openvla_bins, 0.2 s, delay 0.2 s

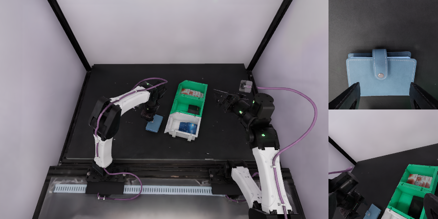R 238 -66 744, -46 -61 65, 81 2 59, 87. L -77 36 1015, -5 48 88, 33 -82 47, 50. Camera 965, -2 -51 -86

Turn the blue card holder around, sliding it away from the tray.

128 128 128 128 128 128 255 128 131 132 128 127 129 123
